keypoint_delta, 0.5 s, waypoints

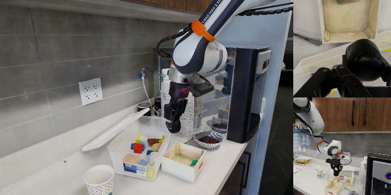R 91 309 659, -14 99 2, -61 -7 -79, 45. Camera 488, -1 29 96, 100 3 0

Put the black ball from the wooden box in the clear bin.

R456485557488491504541505563
